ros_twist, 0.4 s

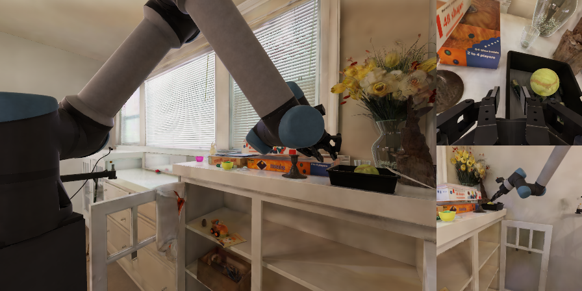R 571 -517 91, 67 -40 -62, -31 -92 26, 30. Camera -119 -448 148, 90 44 -3, 44 -90 -1

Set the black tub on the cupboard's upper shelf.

twist: {linear: {x: 0.077, y: -0.044, z: -0.073}, angular: {x: 0.00, y: 0.00, z: 0.00}}
gripper: {position: 0.030}
